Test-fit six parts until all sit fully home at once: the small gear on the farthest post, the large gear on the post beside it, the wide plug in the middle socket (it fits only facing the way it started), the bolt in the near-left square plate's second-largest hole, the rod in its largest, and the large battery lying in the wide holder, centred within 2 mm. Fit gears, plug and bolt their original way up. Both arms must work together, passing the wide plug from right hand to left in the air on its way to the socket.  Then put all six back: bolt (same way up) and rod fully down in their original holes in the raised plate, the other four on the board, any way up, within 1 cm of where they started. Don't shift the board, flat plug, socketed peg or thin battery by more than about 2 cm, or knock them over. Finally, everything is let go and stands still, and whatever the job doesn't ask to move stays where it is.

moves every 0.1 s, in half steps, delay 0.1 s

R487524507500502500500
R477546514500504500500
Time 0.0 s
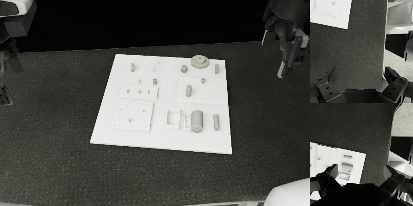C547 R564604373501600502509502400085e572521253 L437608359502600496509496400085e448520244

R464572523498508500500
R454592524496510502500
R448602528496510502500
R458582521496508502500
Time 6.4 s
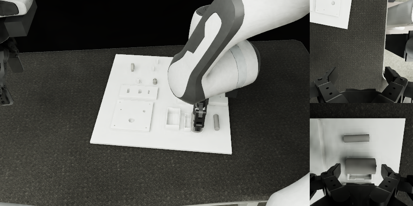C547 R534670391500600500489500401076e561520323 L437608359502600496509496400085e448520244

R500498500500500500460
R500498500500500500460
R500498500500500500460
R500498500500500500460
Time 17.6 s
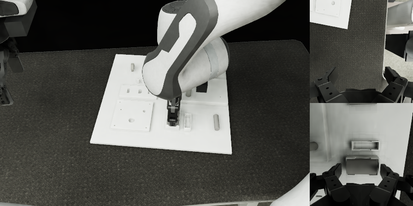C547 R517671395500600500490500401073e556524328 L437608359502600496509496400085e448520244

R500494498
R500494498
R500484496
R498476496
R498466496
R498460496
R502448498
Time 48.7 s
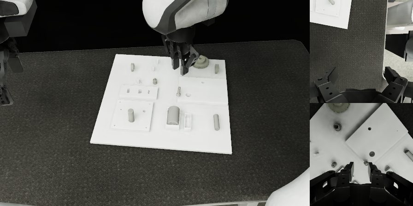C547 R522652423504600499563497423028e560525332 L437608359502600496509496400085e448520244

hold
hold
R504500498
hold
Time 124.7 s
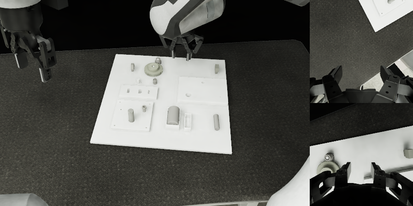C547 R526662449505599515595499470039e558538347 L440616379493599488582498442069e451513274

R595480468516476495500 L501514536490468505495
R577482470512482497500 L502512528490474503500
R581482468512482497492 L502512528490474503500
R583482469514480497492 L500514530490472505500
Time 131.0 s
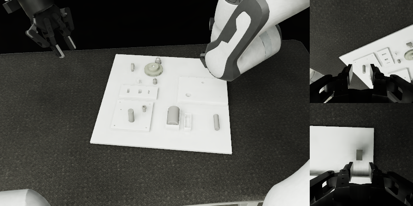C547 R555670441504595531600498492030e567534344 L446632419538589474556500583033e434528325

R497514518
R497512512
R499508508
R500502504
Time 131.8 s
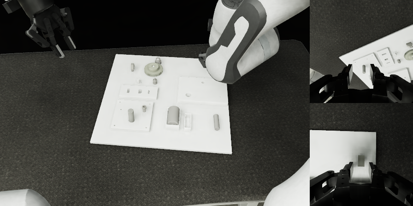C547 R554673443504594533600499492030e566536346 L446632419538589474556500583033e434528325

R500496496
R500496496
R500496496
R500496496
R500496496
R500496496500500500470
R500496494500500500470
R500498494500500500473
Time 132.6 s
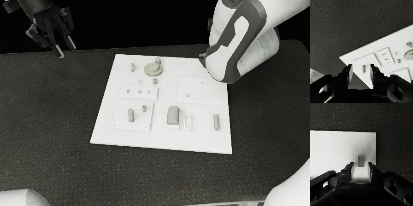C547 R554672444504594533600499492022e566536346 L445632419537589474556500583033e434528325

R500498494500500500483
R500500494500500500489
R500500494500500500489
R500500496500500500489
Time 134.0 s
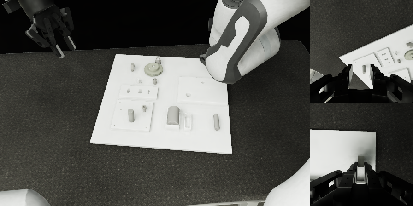C547 R554672443504594533600499492011e566535345 L446632419537589474556500583033e434528325

R500456500496500502490 L571512520
R500446496492500501490 L590518527
R502444494488500501490 L592522533
R497432488484496501490 L595526538498494500500
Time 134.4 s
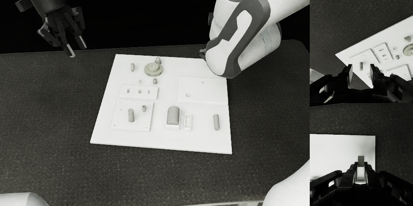C547 R554667444504594534600499491011e568533343 L454632420537589473559500581033e436528326

R489424483480492500490 L593528542498492500500
R483420483478488502490 L589528545498492498500
R468434477482478501490 L590528547500492498500
R454450474486470501490 L594528548500492498500
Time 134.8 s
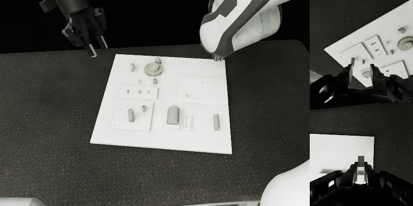C547 R553656442503596527600499494011e570528337 L468634422536589473559501581033e440530329

R446470472490466501490 L592526548500492498500
R441488465492464501490 L595530538498492498500
R441496461494462502490 L598532528498492498500
R447500460496462502490 L591534521498492498500
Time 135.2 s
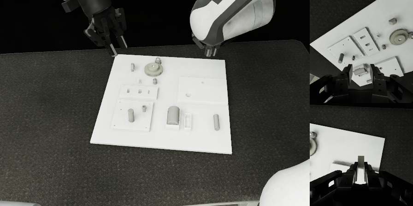C547 R545651440500597526599497510011e570525333 L481637425536589473559500581033e444532332

R439498459498458504490 L582534509500492498500
R431496458502452504490 L574534498500492498500
R421496456504448506490 L550526500500492498500
R417496453504446506490 L528520500498492498500
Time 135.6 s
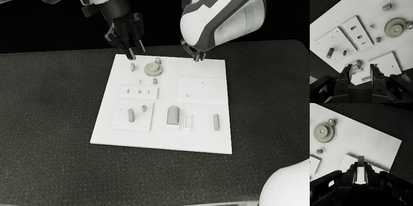C547 R535651434495597525595497531011e569524331 L493640425536589473559500581033e447534334

R417496453504446506490 L514514505498492498500
R419494455504446506490 L505510508498492498500
R419494455505446506490 L505510510500492498500
R425494460505448506490 L505510510500492498500
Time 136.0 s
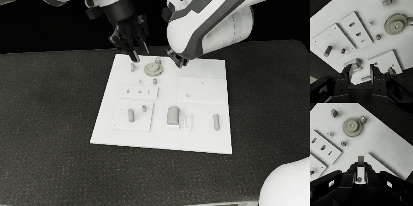C547 R520651427485596524581498558011e569523330 L495641424536589473559500581033e447534334

R446494470504462504490 L505510508500494498500
R454496476502466504490 L506508504
R459496481502470506490 L506506502
R459496483502472506490 L504502500
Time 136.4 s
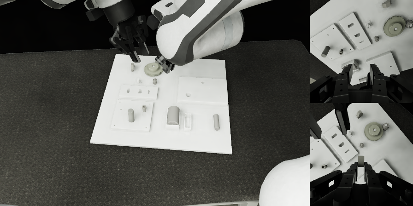C547 R513651422481595523570497571011e569523329 L495642425537589474557500582033e447535335

R463498485502476506490
R469500489500480506490
R473500492499484508490
R474500494499486508490
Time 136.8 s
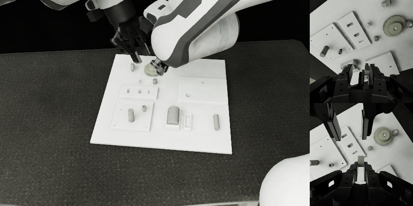C547 R509650419479595522562496578011e569523329 L495643425538589474556500583033e447535335

R474502496499486508490
R472502496499486508490
R470502496497486508490
R474502496497488508490
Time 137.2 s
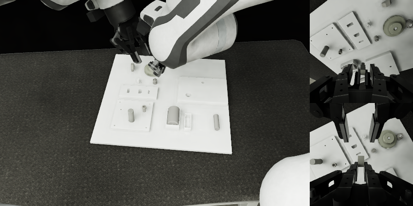C547 R507650418477595521557496582011e569523329 L495643425538589474556500583033e447535335

R480502500497492508490
R484502503497494508490
R488502503497496508490
R488502503497496508490
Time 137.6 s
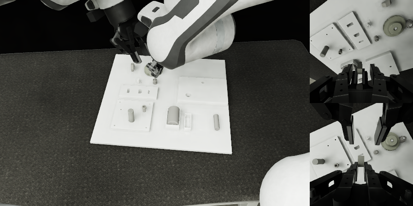C547 R505650417476595520555496583011e569523329 L495643425538589474556500583033e447535335

R488502505497496508490
R490502505498496506490
R492500505
R491498507
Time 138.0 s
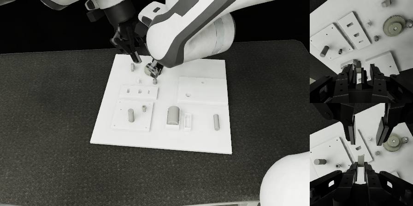C547 R504651417474595519554498584011e570523330 L495642425538589474556500583033e447535335

R494498505
R496498504
hold
hold
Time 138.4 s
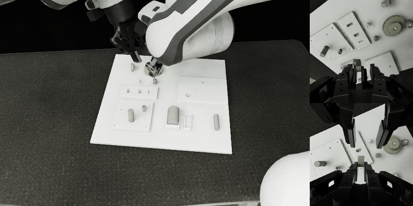C547 R503651418473594519553499585011e571524331 L495642425538589474556500583033e447535335

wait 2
L502510494
L505518488498498500500
L507526485
L509530483
L511528487
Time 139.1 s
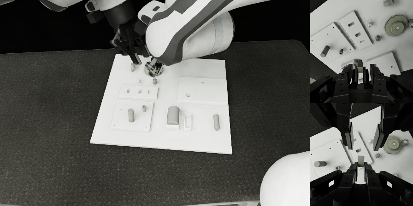C547 R503651418473594519553499585011e571524331 L495644424538589474556501583033e447535335

L513524489
L513520493
L512518495
L512516497
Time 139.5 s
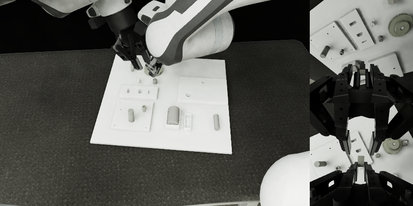C547 R503651418473594519553499585011e571524331 L496646422538589473556501583033e447535335

L510516499
L510516499
L512516499
L512518499
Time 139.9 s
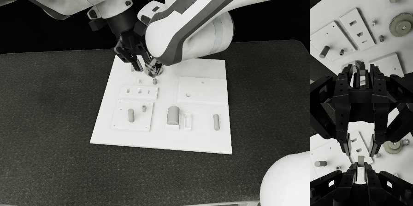C547 R503651418473594518553499585011e571524331 L497648421537589473556501583033e447535335

L512516501
L510514503
L510512503
L508512505
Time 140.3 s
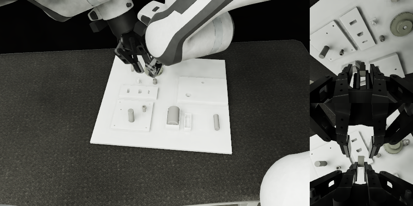C547 R503651418473594518553499585011e571524331 L497648421537589474556501583033e448535335

L508512503
L508510503
L506508502
L504506502
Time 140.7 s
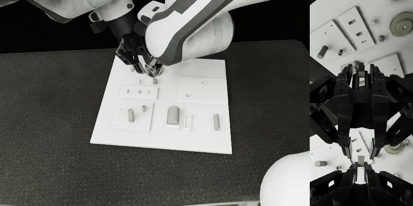C547 R503651418473594518553499585011e571524331 L498649421538589474555501583033e448535335

hold
hold
L500498502
L498498502
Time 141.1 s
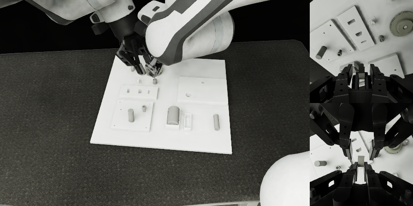C547 R504651418473594519553498585011e571524331 L498650421538589474555501583033e448536336

L498498502
L498498502
L498498502
L498498502
L498498502
L498498502
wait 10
L500500498500498500467
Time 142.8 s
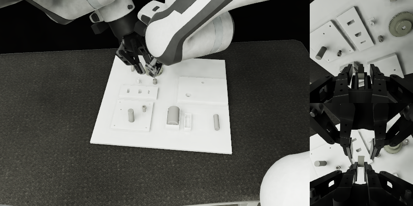C547 R504651418473594519553499585011e571524331 L498650422538589474556500583033e448536336

L500500498500498500467
L500500498500500500470
L500500498500500500478
L500500500500500500487
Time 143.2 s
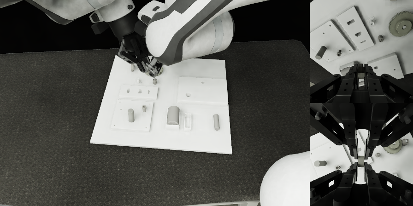C547 R504651418473594519554499584011e571524331 L498650422538589474555500583012e448536336

L500500500500500500489
L500500500500500500489
L500500500500500500489
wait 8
R500498500
hold
R500498500500500500524
R500498500500500500524
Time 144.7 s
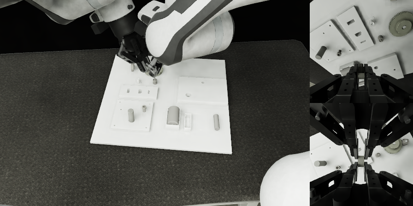C547 R504651418473594519554499584011e570524331 L498650422538589474555500583011e448536336

R500498500500500500524
R500496500500500500514
R500496502500500500505
hold
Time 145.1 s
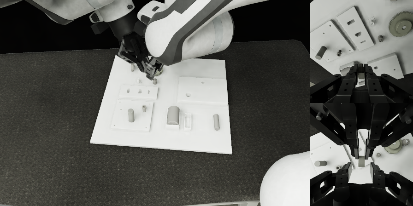C547 R503650418473595519553499585035e571524330 L498650422538589474555500583011e448536336

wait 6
R506482496
R511464493
R532452499500508498500
R552448506500518494500
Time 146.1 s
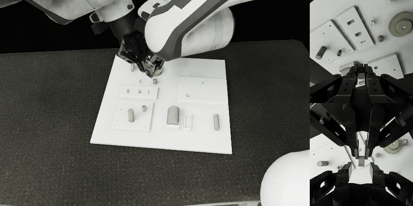C547 R504646418472594518555500584035e571522328 L498650422538589474555500583011e448536336

R567470519501530492500
R574494528499540492500
R575514536496548494500 L500502500500508500490
R575526540496550496500 L498504502498518500490
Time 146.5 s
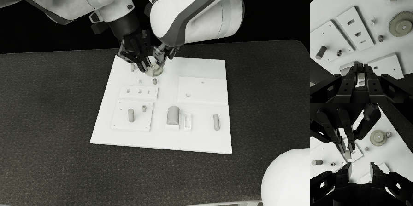C547 R513642422478595521567499574035e570520323 L498650422538589474556500583011e448536336

R571530546496550496500 L496508506496532502490
R564528553496550498500 L493512509494542502490
R558530557496550498500 L491518515494550504490
R555534559494550500500 L490522519494554504490
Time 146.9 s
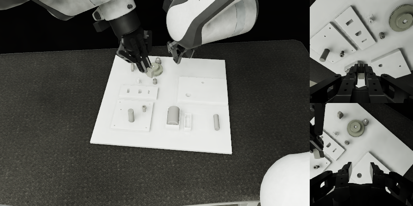C547 R525645427487596524584498554035e570521325 L498650421535588468567500574011e448538338

R557536561494550500500 L490524521494554505490
R557538563494550500500 L492524523494554505490
R559540563494550500500 L490524523495554508490
R559540563494550500500 L490524525495556508490
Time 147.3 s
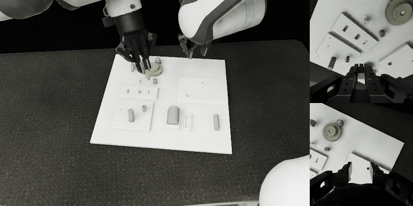C547 R536647434494597524595499530035e571523329 L497652422525587458584502554011e450545344

R559540565494550500500 L488524525495556508490
R557540563494548498500 L486524525495554508490
R538534551496534498500 L486520523497538508490
R529532544498528498500 L486524523497538508490
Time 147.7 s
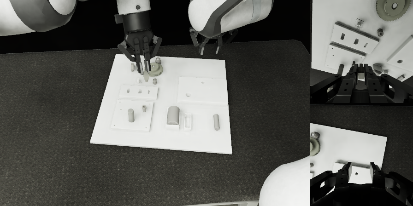C547 R547651442500598521600500502035e572527335 L497655423511586451596504527011e454554349

R525530540498526498500 L482524521497544508490
R518526532498518498500 L480530522495550510490
R510524525500510498500 L482534523497550510490
R505520518 L484532521497538510490
